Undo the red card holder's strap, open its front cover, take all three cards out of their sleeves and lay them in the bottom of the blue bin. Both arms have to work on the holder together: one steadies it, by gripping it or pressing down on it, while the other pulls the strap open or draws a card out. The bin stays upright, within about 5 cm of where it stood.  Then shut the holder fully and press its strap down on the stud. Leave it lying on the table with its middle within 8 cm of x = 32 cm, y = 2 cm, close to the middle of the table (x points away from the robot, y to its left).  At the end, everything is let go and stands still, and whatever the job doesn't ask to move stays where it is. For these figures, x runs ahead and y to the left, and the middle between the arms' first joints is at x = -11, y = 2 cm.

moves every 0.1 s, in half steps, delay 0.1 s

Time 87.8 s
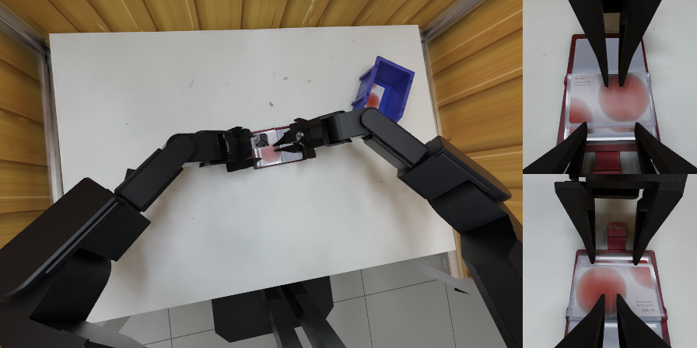C581 R527648274428568484478499598011e624594248 L516650273571569514518501402048e433582220

R530522514501502492500 L505512493
R530518514499504492500 L505512493
R534516517499504492500 L505512493
R534516517499504492500 L505512493
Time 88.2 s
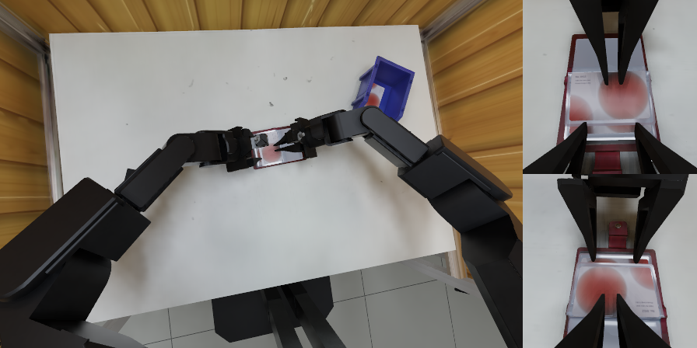C581 R527648274428567483476499597011e624594248 L516650273571569514518501402048e433582220

R534510517501504492500 L505512493
R536504515501506492500 L505512493
R537506513499506492500 L505512493
R535508513501504494500 L505512493
